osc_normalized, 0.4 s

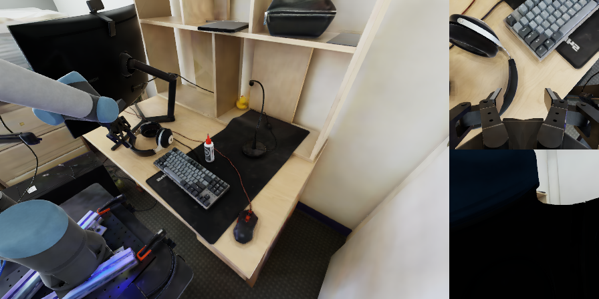R 363 240 127, 25 -28 -93, -75 -66 0, 55. Camera 98 -462 620, 61 44 -66, 59 -81 0

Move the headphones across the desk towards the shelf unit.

[0.126, -0.025, -0.214, 0.002, -0.001, -0.036, -0.30]
